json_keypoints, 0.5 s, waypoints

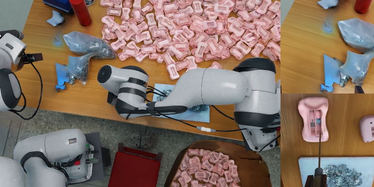R 178 104 125, -9 -38 -92, 96 -27 2, 13. L 345 531 388, 48 1 -88, 0 -100 -2, 90. Camera -94 159 1179, 28 -5 -96, -16 -99 0
{"right": {"points": [188.9, 149.4, 235.7, 162.3, 108.9, 124.6, 194.3, 99.9, 125.2]}, "left": {"points": [287.5, 529.6, 493.8, 344.6, 476.3, 387.5, 344.8, 585.9, 389.1]}}

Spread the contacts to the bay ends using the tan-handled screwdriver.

{"right": {"points": [180.6, 155.9, 239.2, 159.5, 114.6, 128.1, 179.0, 109.5, 128.1]}}
